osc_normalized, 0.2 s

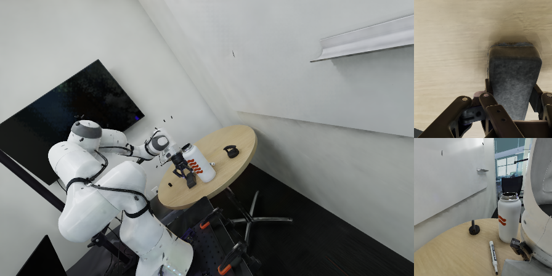R 184 521 22, -7 -29 -95, 98 -21 -1, 44. Camera 263 -591 566, 12 93 -34, 78 -30 -55

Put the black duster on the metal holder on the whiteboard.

[-0.021, 0.015, 0.235, -0.002, 0.000, -0.001, 0.93]
